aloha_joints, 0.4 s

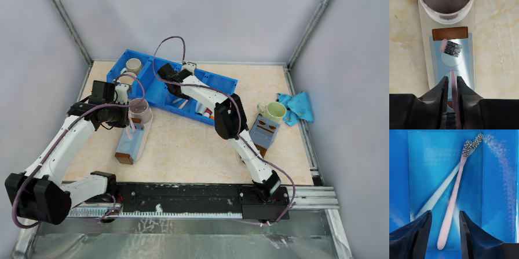R joints 44 145 134 -54 40 56, 471 21 77, 67 -24 -71, -36 -93 -2, 35. L joints -10 61 51 -45 2 0, 253 252 157, 56 -15 -82, -21 -98 3, 10. Camera -184 -14 874, 49 -1 -87, 1 -100 2
[-0.178, 1.061, 0.899, -0.786, 0.037, 0.008, 0.12, 0.761, 2.528, 2.340, -0.939, 0.702, 0.972, 0.41]

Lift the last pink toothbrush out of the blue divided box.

[-0.169, 1.071, 0.830, -0.721, 0.058, 0.015, 0.00, 0.764, 2.581, 2.238, -0.833, 0.671, 0.981, 0.43]
